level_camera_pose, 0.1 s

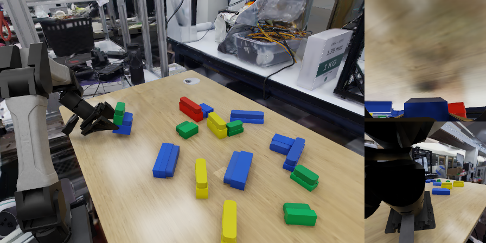R -261 458 703, 62 78 5, -6 -1 100, 60. Camera 514, -3 55 83, 100 5 0
R435615426562578505494499600060

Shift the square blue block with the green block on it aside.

R435616426562578505495498600018
